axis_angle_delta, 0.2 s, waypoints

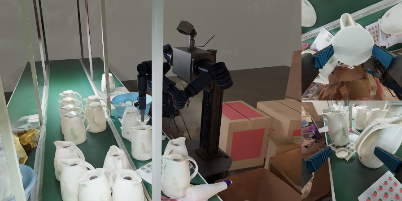R 333 264 168, 41 82 -41, 90 -45 0, 92. L 482 308 269, -1 0 -100, -34 -94 0, 77. Camera 950 1741 926, -32 -88 -34, -94 34 0

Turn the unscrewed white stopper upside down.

right position: -0.3 -0.2 1.3; rotation: -0.27 0.89 0.37 0.3; gripper: 9.2
left position: 0.0 0.0 0.0; gripper: 3.6
